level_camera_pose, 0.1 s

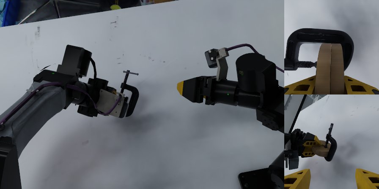R 114 627 337, -80 45 40, 59 68 42, 50. L -89 719 333, 48 85 21, -29 38 -88, 23. Camera 806, 0 90 44, 100 0 0
R528657334420545540559568542050 L478680333548585521471538412023

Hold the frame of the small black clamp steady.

R511652331409513539534579552049 L471670328568568527474557422000
